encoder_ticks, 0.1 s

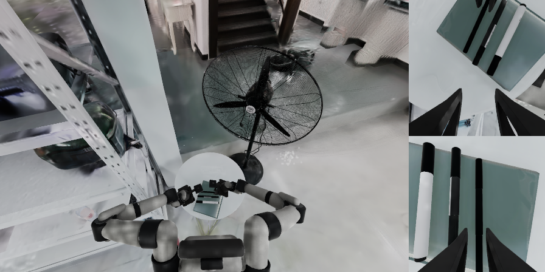R joints -42 49 -68 -105 20 22 -34, 391 -46 40, 5 58 -81, 100 -9 0, 21. L joints -48 69 -73 -137 34 46 -7, 336 100 125, 29 -35 -89, -92 -34 -17, 39. Camera -73 2 1182, 64 1 -77, -3 -100 -3
1571,2611,1269,857,2276,2296,1656,21,1500,2836,1222,493,2432,2573,1969,39

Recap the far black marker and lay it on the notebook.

1558,2620,1268,841,2288,2311,1656,22,1500,2836,1222,493,2432,2573,1969,40
